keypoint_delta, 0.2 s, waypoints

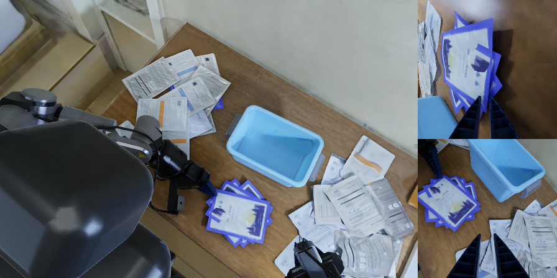R 221 858 57, -11 70 70, 88 -26 40, 18. L 10 1016 217, 64 66 -38, -69 72 9, 11. Camera 1041, 0 93 36, 100 0 0

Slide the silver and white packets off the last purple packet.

R500500500496501498504499502 L500499500496503500502496499
